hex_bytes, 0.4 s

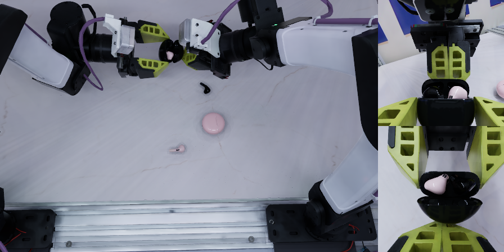R -5 607 425, -81 56 17, 2 -27 96, 0. L -50 589 428, 100 2 -4, -4 27 -96, 50. Camera 706, 0 91 41, 100 0 0

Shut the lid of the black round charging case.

8A08057C08037E681AFFF800800800800800800E8F
